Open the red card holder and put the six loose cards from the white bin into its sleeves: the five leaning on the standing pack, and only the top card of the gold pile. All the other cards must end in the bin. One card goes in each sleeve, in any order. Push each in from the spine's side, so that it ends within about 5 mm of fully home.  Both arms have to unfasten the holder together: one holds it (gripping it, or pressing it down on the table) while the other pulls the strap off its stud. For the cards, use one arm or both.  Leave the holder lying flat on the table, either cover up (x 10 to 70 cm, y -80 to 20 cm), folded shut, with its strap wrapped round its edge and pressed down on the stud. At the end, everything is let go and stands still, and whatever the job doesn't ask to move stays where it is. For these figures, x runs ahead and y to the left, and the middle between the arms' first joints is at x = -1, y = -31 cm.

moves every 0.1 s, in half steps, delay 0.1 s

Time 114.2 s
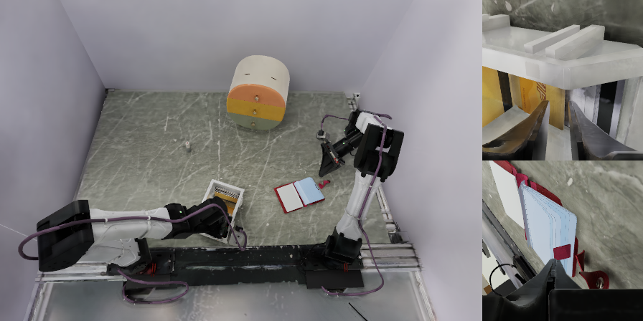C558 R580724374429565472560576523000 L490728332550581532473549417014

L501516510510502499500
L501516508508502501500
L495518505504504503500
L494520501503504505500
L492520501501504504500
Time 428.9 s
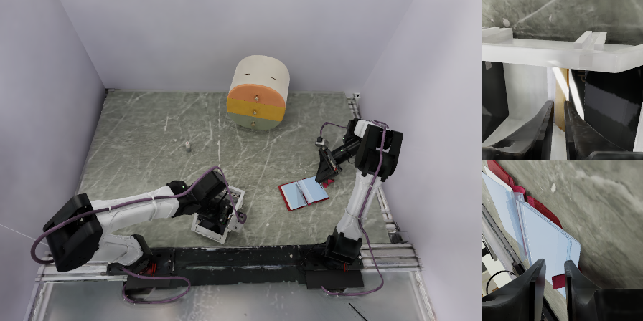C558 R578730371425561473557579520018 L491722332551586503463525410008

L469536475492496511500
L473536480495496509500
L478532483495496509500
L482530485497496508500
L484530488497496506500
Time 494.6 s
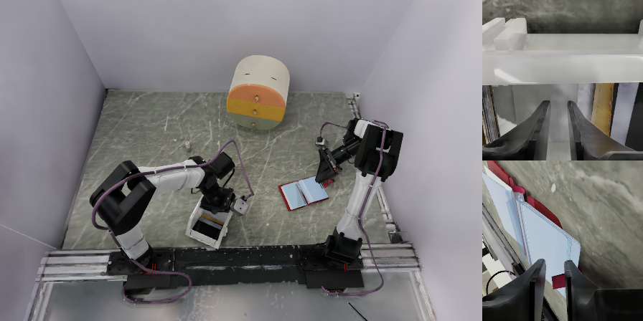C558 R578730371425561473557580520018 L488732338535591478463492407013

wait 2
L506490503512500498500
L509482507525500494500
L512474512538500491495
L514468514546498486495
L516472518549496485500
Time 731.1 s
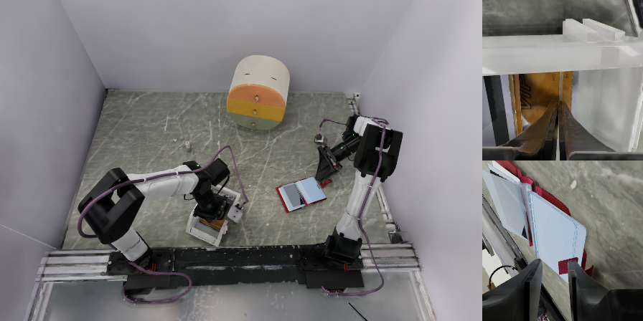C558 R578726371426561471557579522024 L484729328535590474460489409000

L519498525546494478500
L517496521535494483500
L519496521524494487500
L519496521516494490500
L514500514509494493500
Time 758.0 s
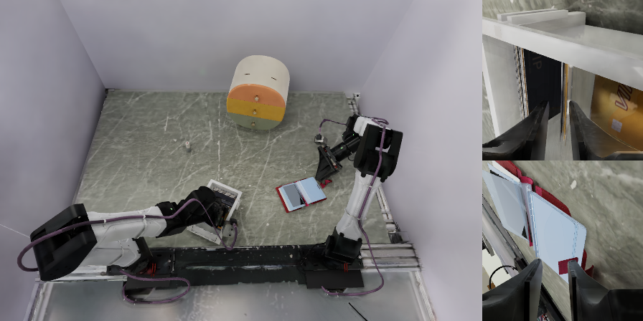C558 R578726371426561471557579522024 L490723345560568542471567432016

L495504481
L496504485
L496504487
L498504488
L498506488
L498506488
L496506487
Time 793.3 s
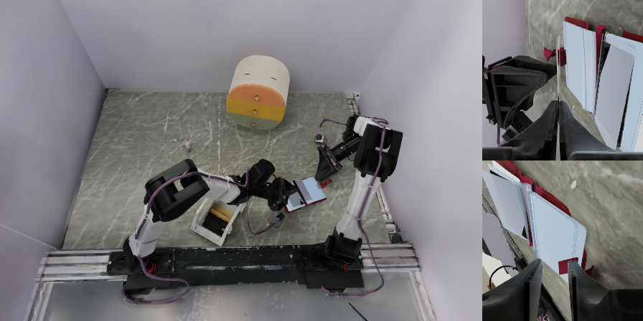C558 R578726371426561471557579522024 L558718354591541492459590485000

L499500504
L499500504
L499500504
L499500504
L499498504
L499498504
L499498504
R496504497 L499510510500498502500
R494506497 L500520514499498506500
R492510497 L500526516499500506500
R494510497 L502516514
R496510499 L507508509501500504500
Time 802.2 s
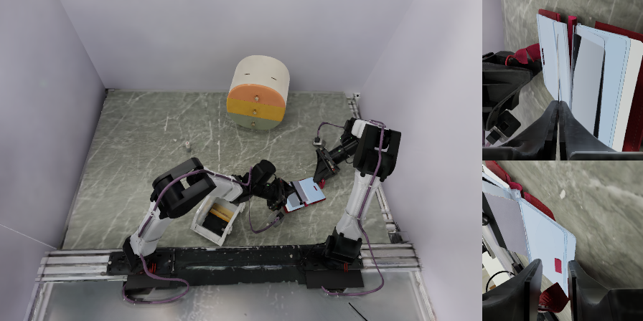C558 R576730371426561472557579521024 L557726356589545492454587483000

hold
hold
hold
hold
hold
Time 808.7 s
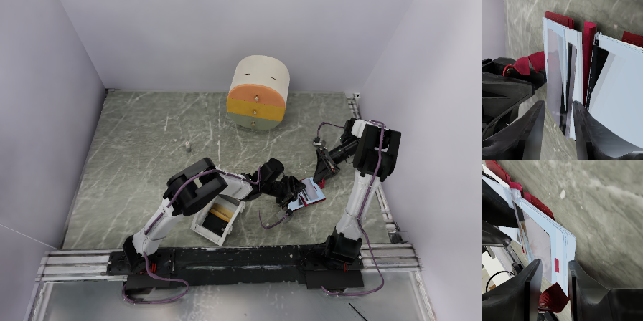C558 R576730371426561472557579521024 L566729360589544491455587480022

L510470501502504514500
L510472501502504514500
L510474501504504515500
L510474501504504515500
L513476496504506515500
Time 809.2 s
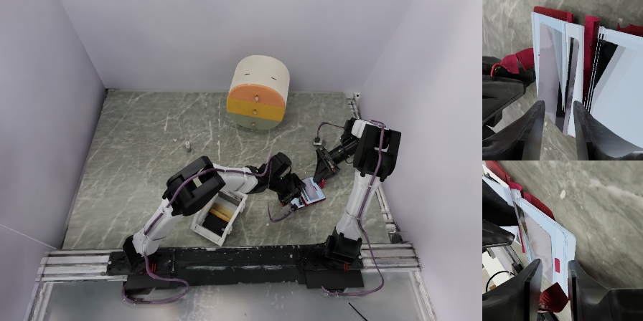C558 R576730371426561472557579521024 L565730362582556490443578473023

L517478494504508513500
L519480493504510513500
L519482493503512510500
L518482488502512512500
L518482486500514512500
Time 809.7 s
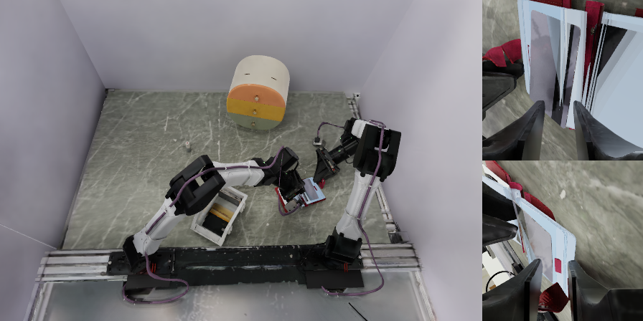C558 R576730371426561472557579521024 L565730364574566489434569468023

L518484484500514512500
L518484484500514512500
L516484484503514507500
L516482484506512501500
L516482484507512495500
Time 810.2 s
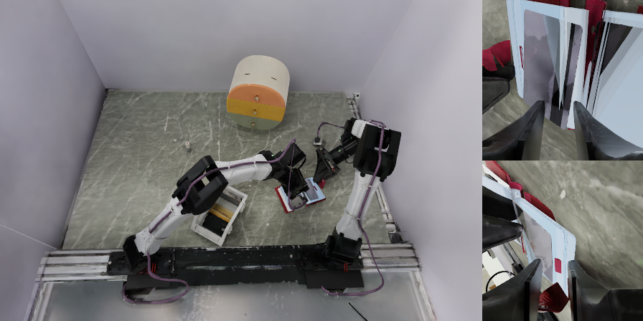C558 R576730371426561472557579521024 L565731364566574485426558466023

L516482484507512493500
L518482484507512493500
L518482484507512493500
L516482484505512493500
L516482486505510493500
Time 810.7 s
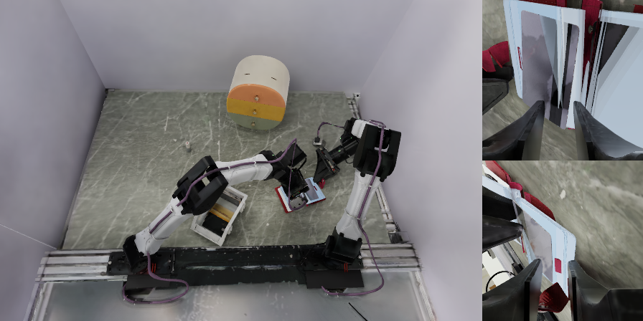C558 R576730371426561472557579521024 L565731364565575485425559468023

L516482486503508492500
L516484488501506492500
L511482495501504492500
L505484509499500492500
L502484512501498494500
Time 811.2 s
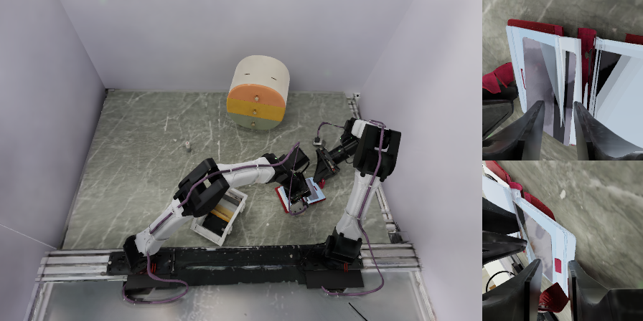C558 R576730371426561472557579521024 L567731359565574482424559472023

L502486514501498494500
L502486514503498494500
L500488514
L500488512
L500490512
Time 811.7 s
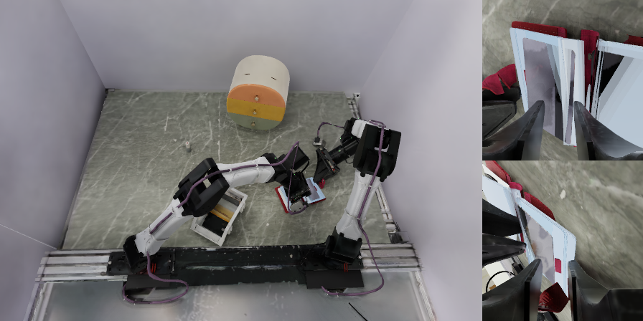C558 R576730371426561472557579521024 L567730360566573481425560472023

L501490508
L503490507
L503490505
L502488502
L502490502
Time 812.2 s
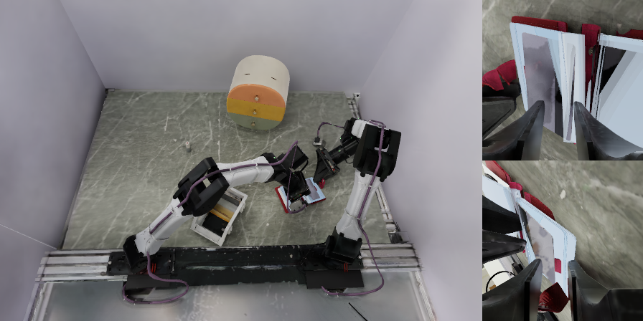C558 R576730371426561472557579521024 L567730360566573482426561472023

L501488504
L502490502
L502488502
L502490502
L502490502
L502490502
L504492503
L504492503
L504494503
L504494503
L504494503
L504494503
L504494503
L504494501
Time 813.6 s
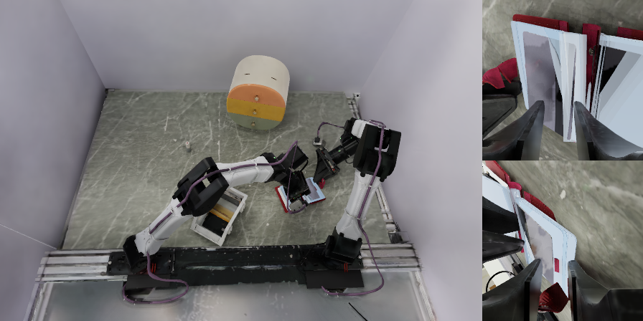C558 R576730371426561472557579521024 L567730361566573483426561472023

L504494501
L504494501
L504494501
L504494501497500506500
L504494499494500513500
L506496499491500519500
R502504502 L505518495488500525500
R502506502 L496560485484502530500
R502508502 L492580483483502532500
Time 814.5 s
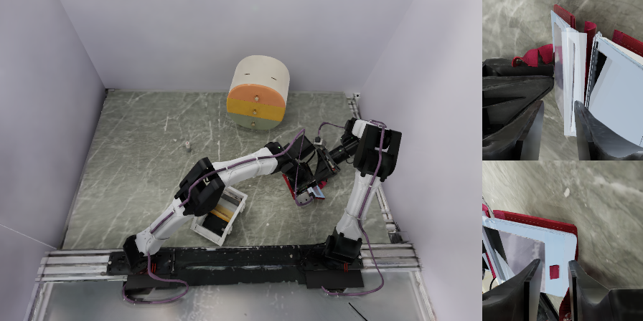C558 R576729370425560472556580520024 L569719363564575484424558471024

R502508502 L494578485486502524500
R502508502503496496495 L496578487489502521500
R504508503 L495576489492502515500
R502508502 L496576487492502513500
R504508503505496497500 L496574487492502513500
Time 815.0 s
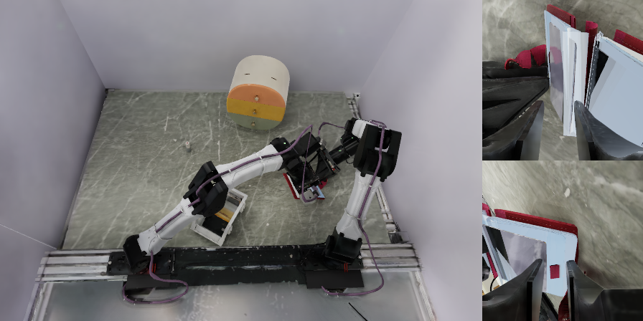C558 R576729370425560472556580519021 L569720363558579481420552469024

R504508503505496497500 L498574488492502511500
R504508503503496496500 L496574487492502511500
R504508503503496496500 L496574487492502511500
R504508503503496496500 L496572487492502511500
R504508503503496496500 L498566488492502511500
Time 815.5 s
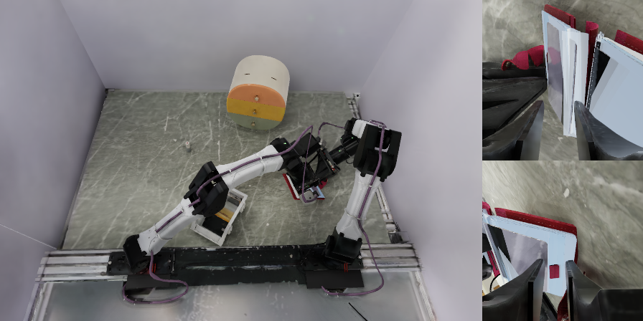C558 R576729370425560472556580520019 L569722363557580481419550469024

R504506503 L497552490495502507500
R502504502 L505530495
L508498497
L508484499
L508484499
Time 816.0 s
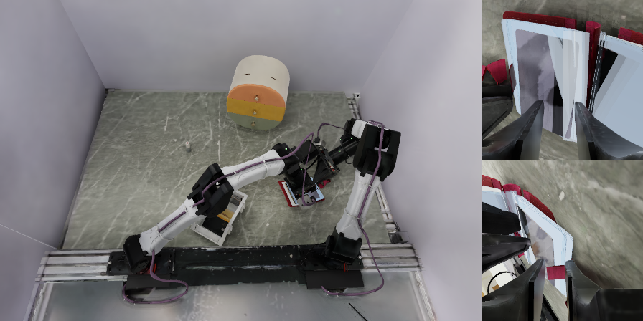C558 R576730370425560472556580520019 L567731362553582478417545467024

L508484499
L508484499
L506486499
L506484499
L506486499
L506484499
L506484499
L500484498501500492500
L493482495503500490500
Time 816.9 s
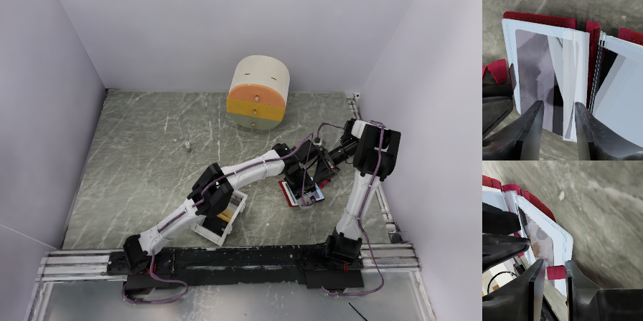C558 R576730370425560472556580520019 L567731362553582478417545467024

L487472492504500484500
L481460489505500482500
L474456482510496485490
R504500503 L470452482514492490490
R504500503 L472452484515490494493
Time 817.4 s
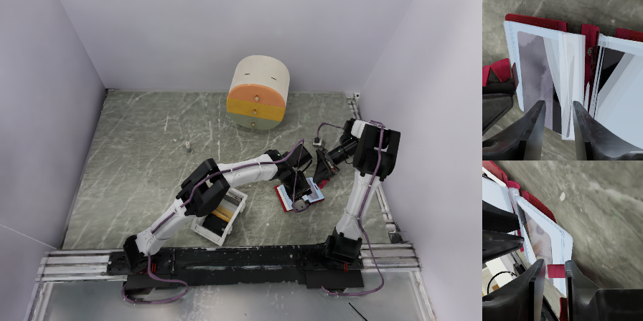C558 R576730370425560471556580520019 L565730359561577483422555471015

R506500503 L477456493517486496485
R506500503 L472472500514482502485
R506500503 L461490503511478508492
R506500503 L457496504511476510500
R506500503 L455494504510474512500
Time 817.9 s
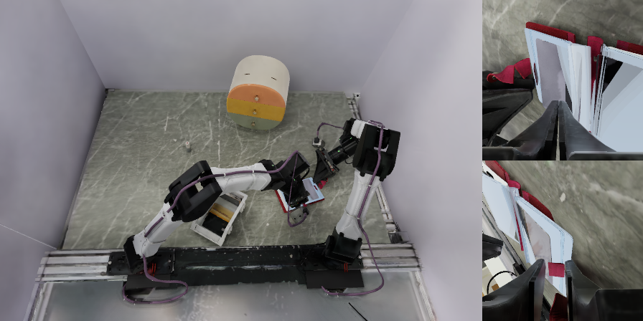C558 R576730370425560471556580520019 L565725356566575495426564477000

R504500503 L461490504506478511500
R504500503 L466486509503482508500
R504500503 L470490514499484510500
R504500503 L464498511494486511500
R504500503 L464500509494488513500
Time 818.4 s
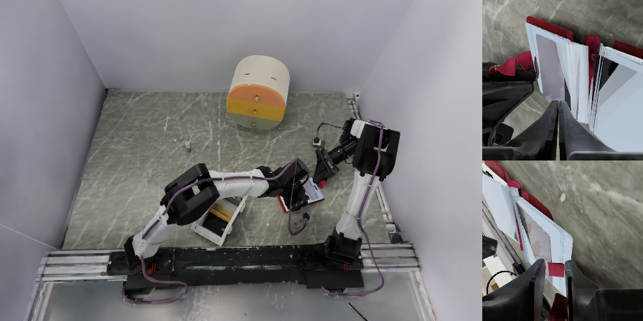C558 R576730370426560471557580521019 L564724356567574502428566477000

R504498503 L465500507492488513500
R504498503 L467502503492490513500
R504498503 L470506500492494513500
L474512498494496511500
L478516499494498511500
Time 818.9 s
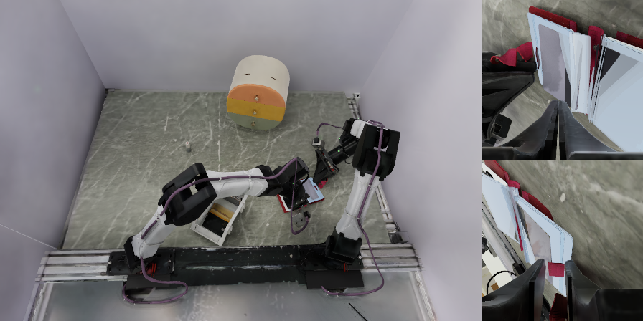C558 R576730370426560471557580521019 L563722356566575504428565474000

L484514500497498508500
L490510501
L498504502
hold
hold
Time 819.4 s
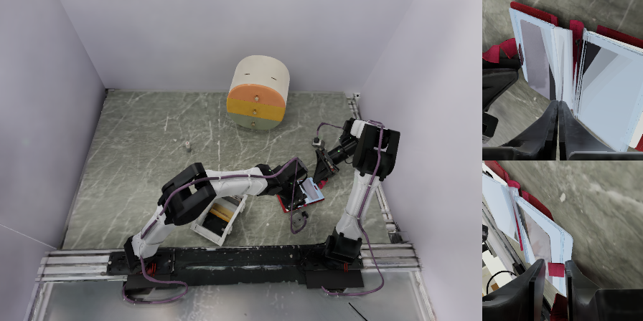C558 R576730370426560471557580521019 L560724356563578503426561472000

hold
hold
hold
hold
hold
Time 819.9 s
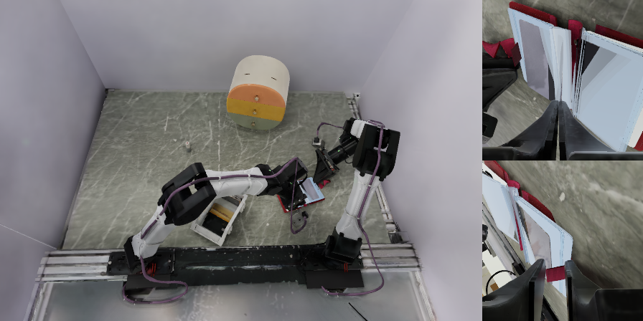C558 R576730371426561471557580521018 L560724356563578503426561472000

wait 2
R498494502 L498512498
R500488502 L494522497
R500484502 L490528497
R500482502 L492522497
R496482499 L500514500
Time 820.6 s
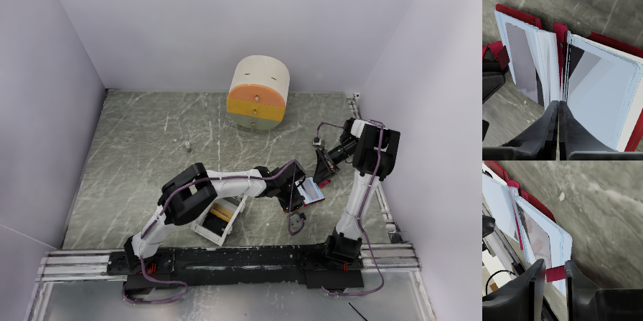C558 R576730371426561471557579522018 L558728355561579503425560471000

R493482495 L504510503
R489480494 L502512502
R491480495 L500518502
R491480493 L500522500
R489480490 L502520502
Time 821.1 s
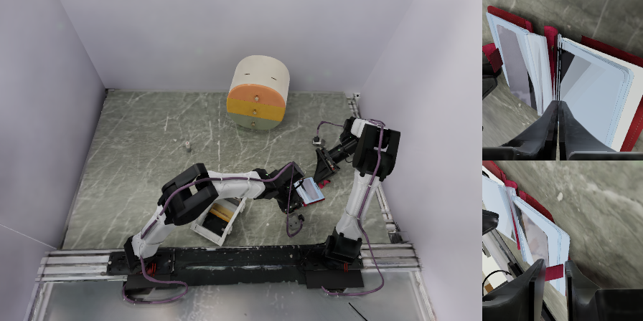C558 R577731372428563472558577525018 L558729355563578503426561472000

R488476486493504505500 L502518502
R488476486493504505500 L502518500
R488476486493504505500 L500518500
R488476486493504505500 L498520500
R488480486491504505500 L498520500
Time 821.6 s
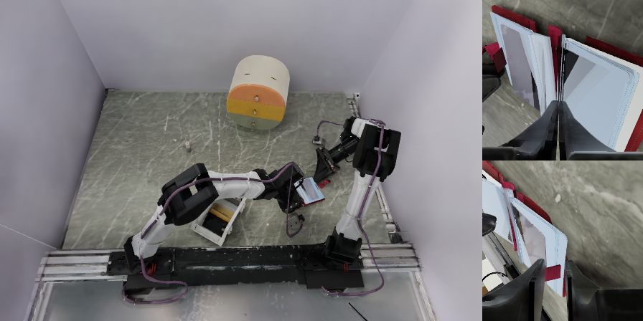C558 R577730372428564473558577526018 L559729355564577504427562472000

R490484488491504505500 L496520499
R489486490491504505500 L498518500
R491490493491504505500 L498518498
R493492495493502503500 L498516498
R494496497 L498510498
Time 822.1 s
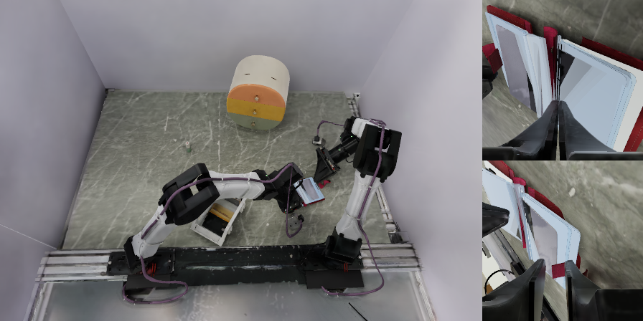C558 R576728370427562472557579523018 L558731356563577504426562472000

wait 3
R502502502
R502502502
R502502502
R502502502
R502502502
hold
hold
R502504502 L498506498
R500506502 L498510498
R498506500 L498510498
R496506499 L498508498
